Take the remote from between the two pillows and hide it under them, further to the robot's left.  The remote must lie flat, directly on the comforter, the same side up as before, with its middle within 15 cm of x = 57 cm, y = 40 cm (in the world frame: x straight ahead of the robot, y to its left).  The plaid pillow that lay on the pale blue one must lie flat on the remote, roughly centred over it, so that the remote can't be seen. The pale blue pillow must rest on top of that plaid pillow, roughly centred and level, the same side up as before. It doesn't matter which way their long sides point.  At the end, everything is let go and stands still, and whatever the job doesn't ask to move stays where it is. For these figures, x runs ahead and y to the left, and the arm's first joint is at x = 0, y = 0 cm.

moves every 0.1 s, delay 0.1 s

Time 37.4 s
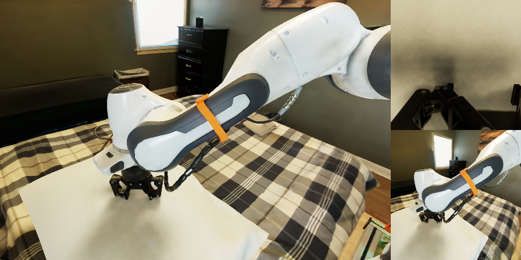C531 R464622342500600496600500503063e575512330

R497495505504500500490
R498496503503501500490
R499497501
R501498501
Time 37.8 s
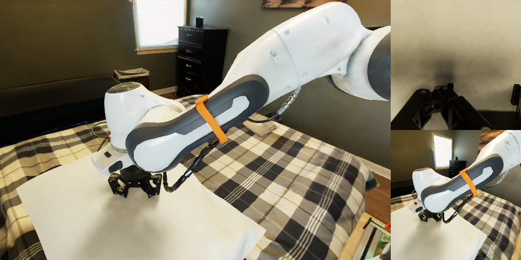C531 R463621343499600499600501503063e574512329

R502499500
R503499500
R503499500
R503499500500500499518
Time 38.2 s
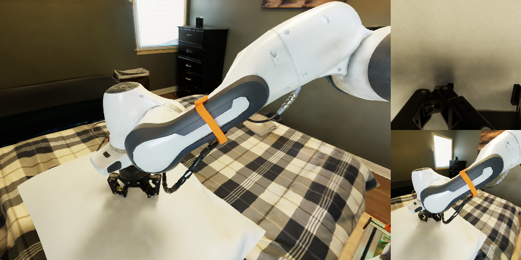C531 R462621343499600500600501502063e574512329

R503499500500500499518
R503499500500500499518
R503499500500500499511
R504502499
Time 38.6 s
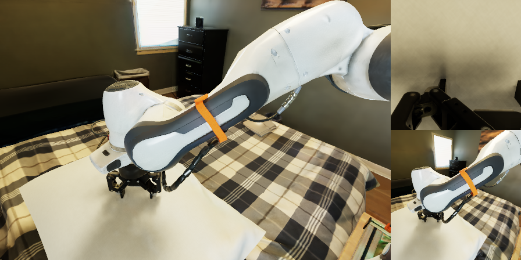C531 R462620344499600500600501502081e574512329

R504505498
R503506498
R502505498
R501505498
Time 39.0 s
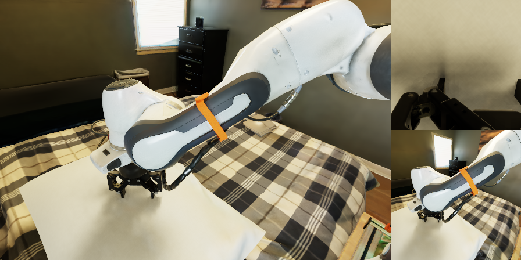C531 R463620344500600500600500502081e574512328

R501504499
R500503499
R499502500
R498494500
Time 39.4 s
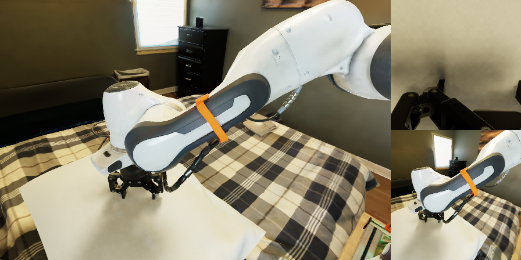C531 R464621343501600500600499502081e574512328

R498486500
R498468500
R498451500
R509434503
R520424506
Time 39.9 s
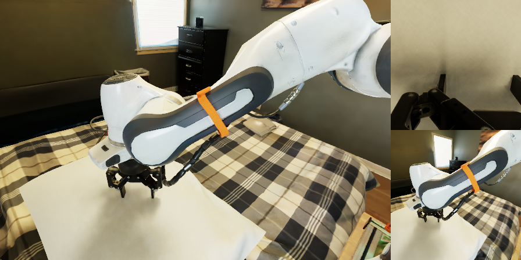C531 R463614344500600501600500502081e576510328

R542431513
R561443519497499500500
R574458523497498500500
R580468523497498499500
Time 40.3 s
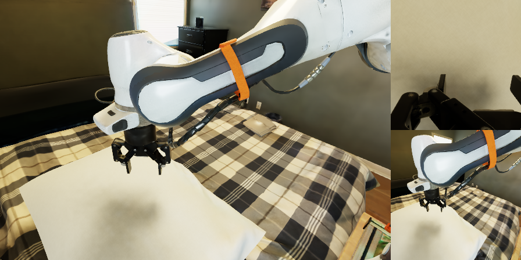C531 R473594350500600502600500501081e587499325

R575474518498498500500
R567477513498497500500
R556480508499497501500
R546483506499497502500
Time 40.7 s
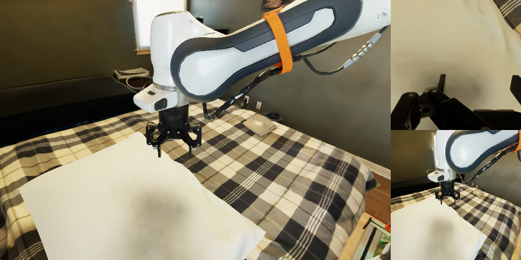C531 R492587357502600501600498501081e600489320

R535487504499498502500
R527489503498498503500
R517493501498498503500
R509495500498498503500
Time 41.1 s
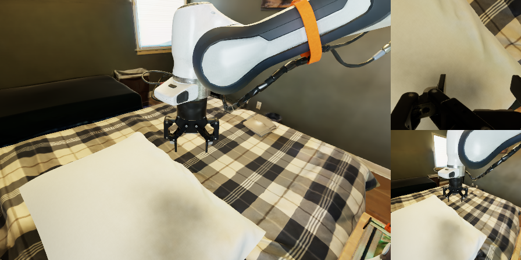C531 R501584359503600501600497501081e607486317

R504496499498498503500
R501497498498498503500
R500497498498498503500
R500497498498498503500
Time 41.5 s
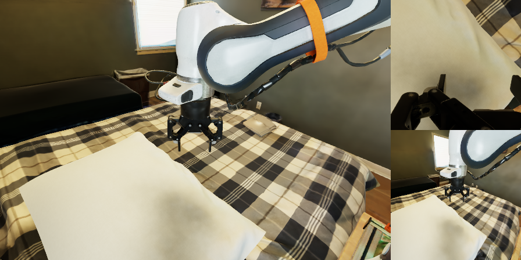C531 R502584358503600501600497501081e608485315

R500496499499498503500
R501497500
hold
hold
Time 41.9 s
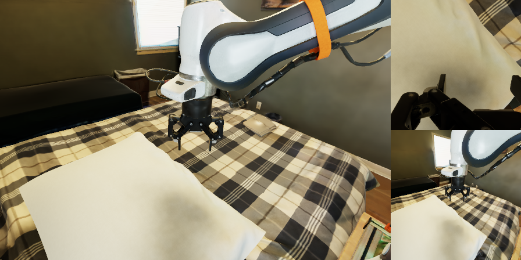C531 R502583359500600500600500502081e609485315

hold
R499501499
R498501499
hold
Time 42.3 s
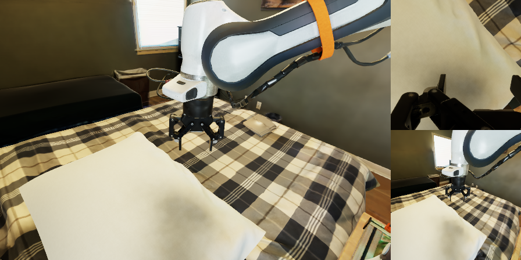C531 R502583358500600500600500503081e610484314

hold
hold
hold
hold
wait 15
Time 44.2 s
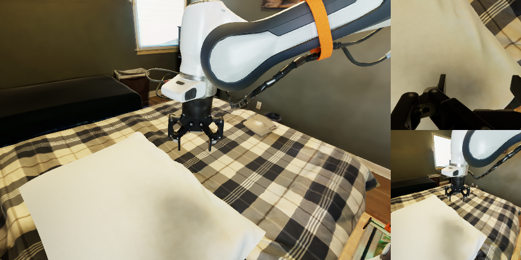C531 R502583358500600500600500503081e609485315

hold
hold
hold
hold
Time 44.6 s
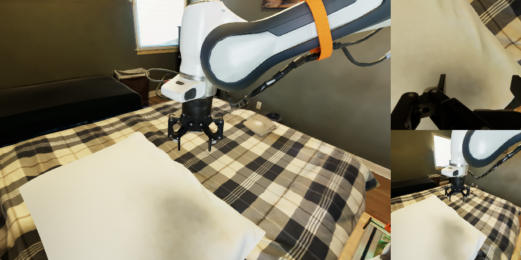C531 R502583358500600500600500503081e609485315

hold
hold
hold
hold
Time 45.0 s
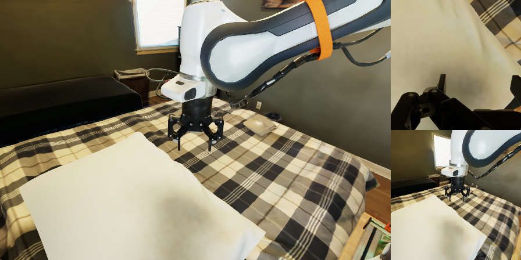C531 R502583358500600500600500503081e609485315

hold
hold
hold
hold
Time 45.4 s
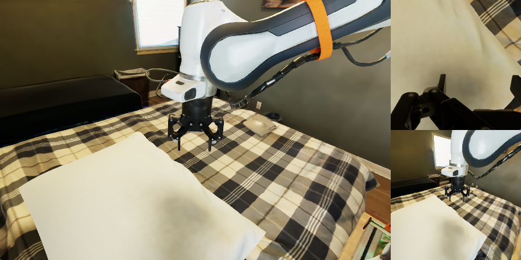C531 R502583358500600500600500503081e609485315

done
